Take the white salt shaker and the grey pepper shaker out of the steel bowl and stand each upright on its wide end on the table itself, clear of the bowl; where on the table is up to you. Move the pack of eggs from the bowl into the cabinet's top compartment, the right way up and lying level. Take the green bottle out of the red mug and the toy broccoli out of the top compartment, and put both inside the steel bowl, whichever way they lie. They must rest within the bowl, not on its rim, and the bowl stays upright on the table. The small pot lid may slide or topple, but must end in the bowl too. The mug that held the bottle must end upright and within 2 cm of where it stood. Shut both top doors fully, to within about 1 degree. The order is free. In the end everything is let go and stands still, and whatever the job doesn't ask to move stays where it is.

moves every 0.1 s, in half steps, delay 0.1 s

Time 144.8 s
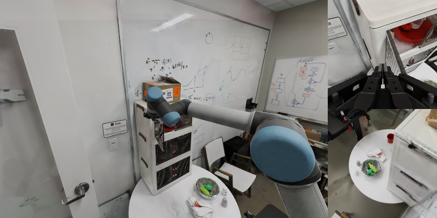C518 R480582449491571570599500513001

R543510507
R546504507500496500499
R549500508501494502499
R550498509501492502499
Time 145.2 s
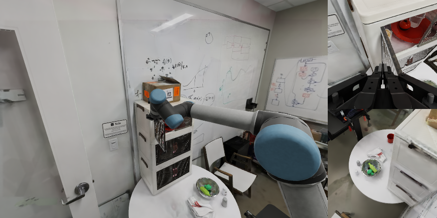C518 R484584449491571570599499514001

R551496511501492502499
R551494511501492502499
R545494508501492502499
R544494511501492502499
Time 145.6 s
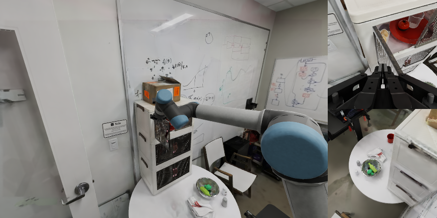C518 R489584451488571569599500517001

R544494514500492500499
R545494516500492500499
R548494519500492500499
R541494516501492502499
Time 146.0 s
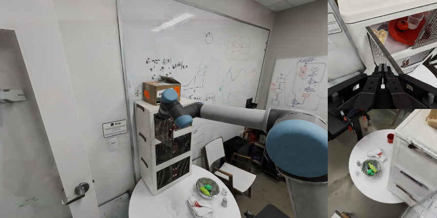C518 R494584452486571569598500521001

R540494519501492502499
R538494523501492502499
R541494526501492502499
R541494529500492500499
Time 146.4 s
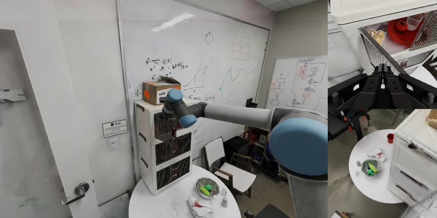C518 R499584455483571568597500524001

R538494526500492500499
R535494529500492500499
R533494530503492500499
R534494534503492500499
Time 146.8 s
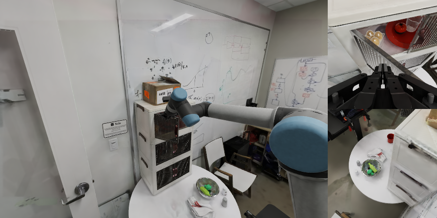C518 R503584458481571567596500527001

R535494536503492500499
R530494532501492502499
R529494533501492502499
R525494536500492500499
